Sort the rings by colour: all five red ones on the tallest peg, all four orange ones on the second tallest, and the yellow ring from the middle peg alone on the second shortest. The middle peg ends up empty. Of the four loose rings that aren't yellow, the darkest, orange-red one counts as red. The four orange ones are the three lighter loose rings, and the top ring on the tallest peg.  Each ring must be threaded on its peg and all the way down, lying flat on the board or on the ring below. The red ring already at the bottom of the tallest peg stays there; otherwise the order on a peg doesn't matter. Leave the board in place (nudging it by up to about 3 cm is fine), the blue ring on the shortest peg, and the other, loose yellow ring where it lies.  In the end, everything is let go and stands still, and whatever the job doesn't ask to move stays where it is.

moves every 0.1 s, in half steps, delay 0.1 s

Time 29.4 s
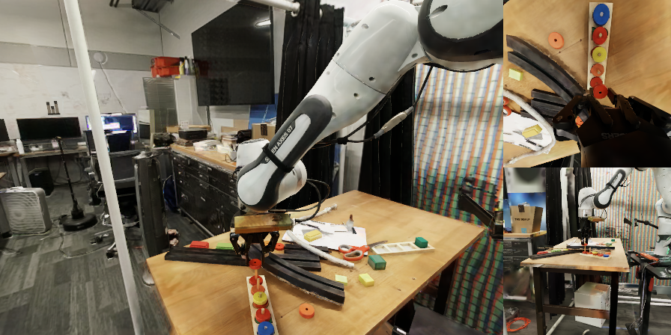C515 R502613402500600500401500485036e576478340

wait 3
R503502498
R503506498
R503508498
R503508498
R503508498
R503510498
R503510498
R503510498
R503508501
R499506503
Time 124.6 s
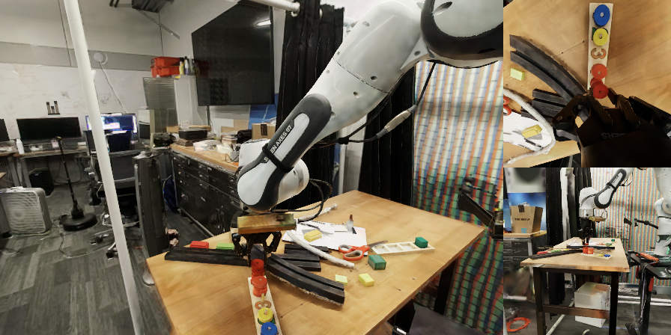C515 R503613402500600500401500483037e575478338

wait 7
R502504499
R502508499
R502510499
R500510500
R500508500
R498506501
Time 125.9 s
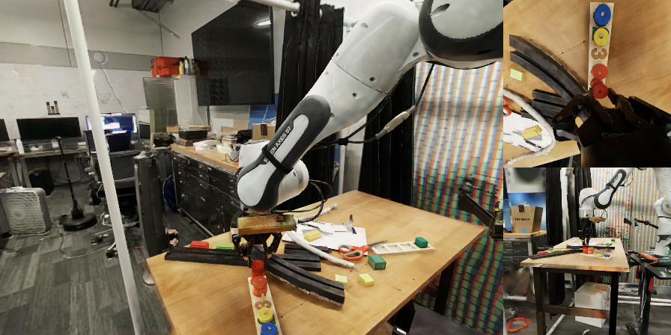C515 R504614402500600500401500483037e575478338

R498506501
R498504501
R498504501
R497504502
R497504502
R497504502
R497508502
R498512501
R499514503
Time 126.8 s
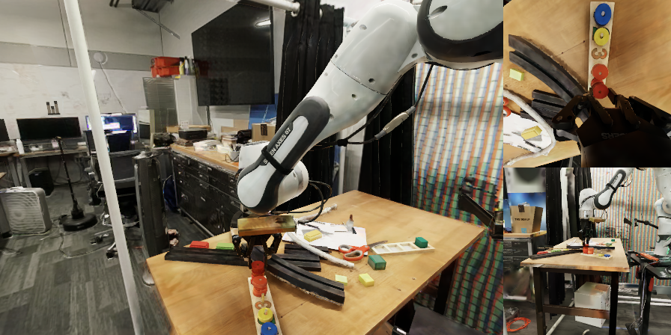C515 R504614402501600500401500483037e574478339

R499512503
R498506504
hold
hold
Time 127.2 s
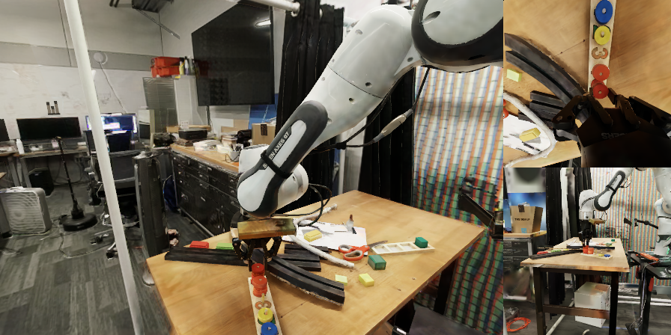C515 R503616402501600500401501483037e573479339

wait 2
R500498500501500502526
R500498500501500502526
R500496500500500500526
R502496499500500500519
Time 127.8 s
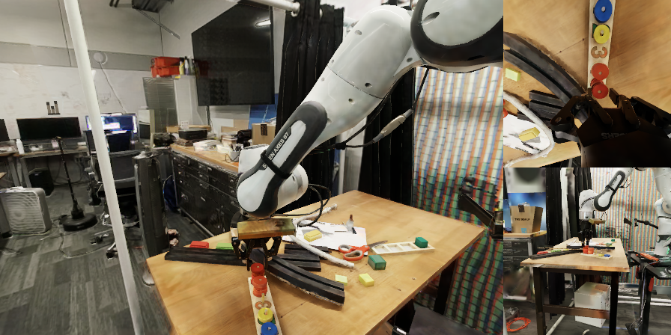C515 R503616402500600500401500483047e573479340

R502476499500500500511
R502458499
R504432495
R509412489
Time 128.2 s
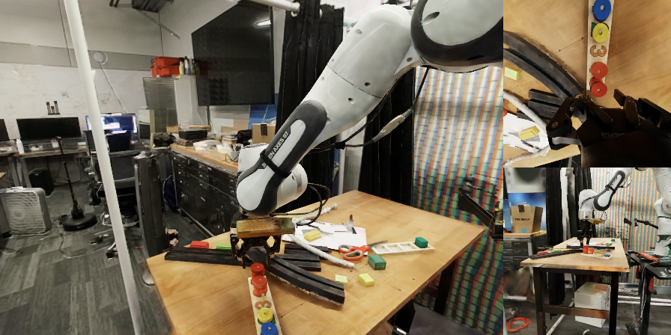C515 R502615403499600501401499483062e574479339

R517400471
R521396456
R523410448
R525426444
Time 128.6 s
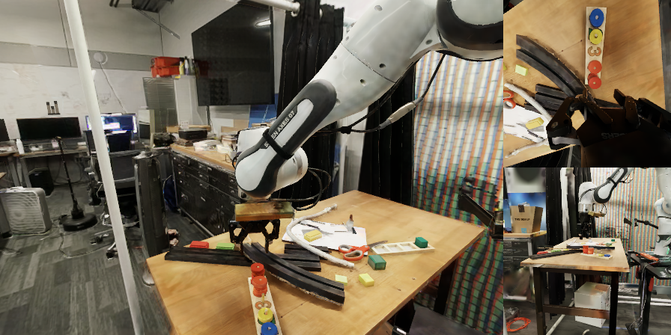C515 R501603403498600501401499483062e578475335

R526452450
R526472460
R526486470
R523490474
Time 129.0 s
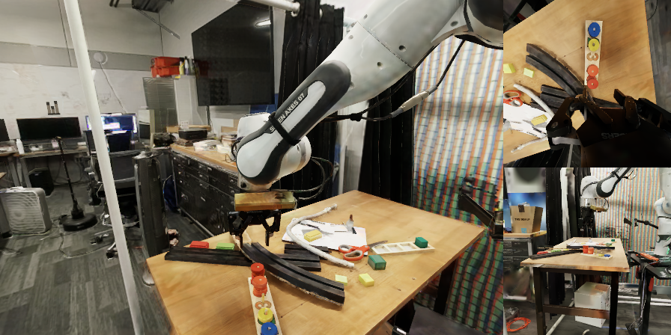C515 R502597399498600501401498483062e582472331

R521490478
R516488481
R510488486
R506492491
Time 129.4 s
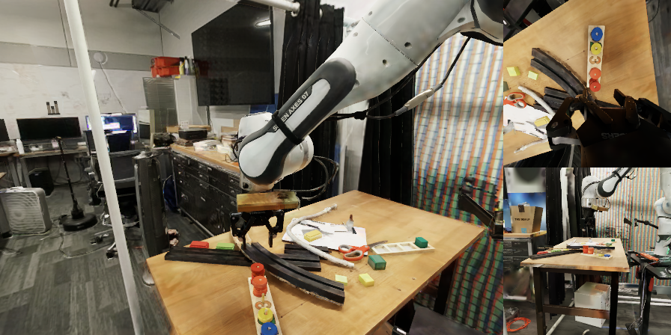C515 R504596397500600500401500483062e584472330

R502496496
hold
R497504502
R498504504
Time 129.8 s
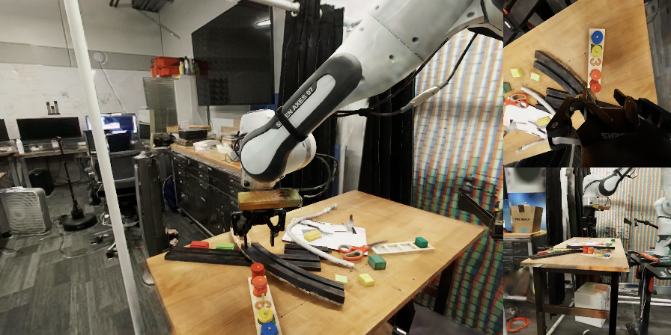C515 R505595396500600500401500483062e585471329

R498504504
R498504504
R498504504
R497504502
R497504502
R497504502
R497504502
R496502505
R496500505
R496498505
R495498503
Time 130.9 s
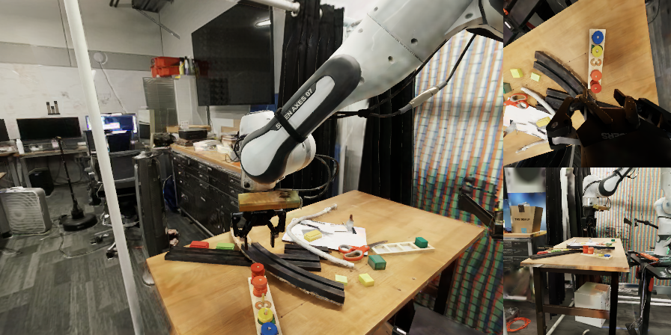C515 R505596395501600500401500483062e585471330

R495498503
R497500502
hold
hold
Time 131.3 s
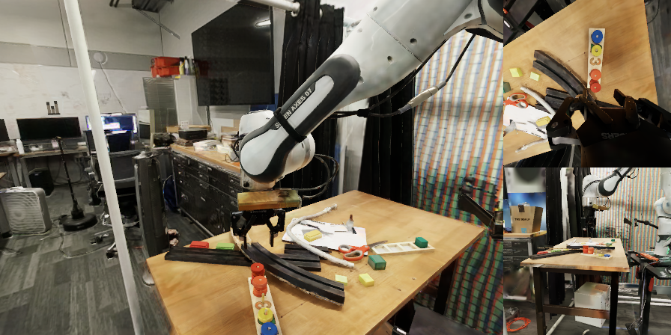C515 R504596396500600500401500483062e585471330

hold
hold
hold
hold
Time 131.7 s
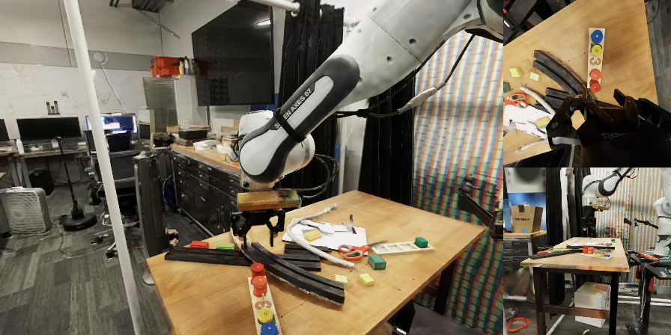C515 R504596396500600500401500483062e585471330

done
